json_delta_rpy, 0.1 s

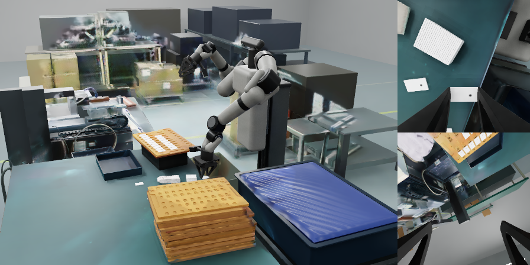R 278 -253 404, 76 3 -65, 31 86 40, 89. L 328 224 43, 5 -14 -99, -97 -26 -2, 34. Camera 923 1758 846, -33 -88 -34, -94 35 0

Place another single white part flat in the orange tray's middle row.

{"left": {"position": {"x": -0.3, "y": 0.0, "z": -0.7}, "grip": 0.34}}
